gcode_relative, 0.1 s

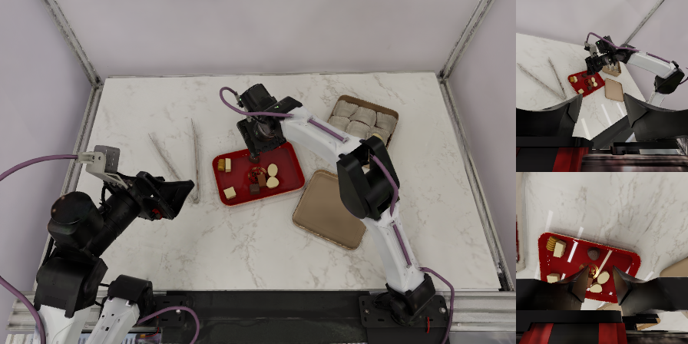R 421 23 63, 40 24 -88, 49 -87 -1, 48. L 183 194 312, 85 -51 -13, -38 -77 50, 87. Camera -169 7 955, 50 3 -86, 0 -100 -3

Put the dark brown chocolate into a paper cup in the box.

T1 G91 G1 X-0.7 Y2.5 Z-1.9 A0.1 B-0.1 C-0.2 S48.3
